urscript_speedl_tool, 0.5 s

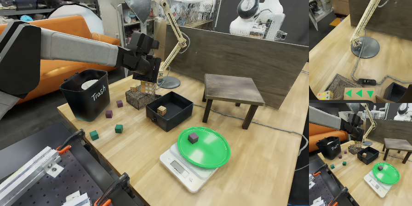R -25 334 624, 27 53 80, 94 2 -33, 52. Camera 473, 0 59 81, 100 0 0

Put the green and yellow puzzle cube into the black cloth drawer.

speedl(in_tool([-0.012, 0.112, -0.011, -0.33, 0.00, 0.21]), a=5)
rq_move(216)
